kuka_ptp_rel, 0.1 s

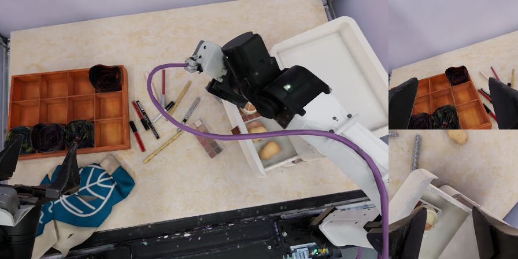R joints 29 97 87 -43 12 -32, 400 -147 196, 60 10 -80, 69 -57 44, 57. L joints 1 28 29 8 19 6, 276 263 318, 94 -30 13, -29 -95 -15, 89. Camera 157 6 764, 23 -4 -97, -16 -99 0

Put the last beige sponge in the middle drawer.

R: PTP_REL {A1 0.29, A2 4.27, A3 3.88, A4 1.98, A5 4.59, A6 6.39}
R: GRIP(58.8)
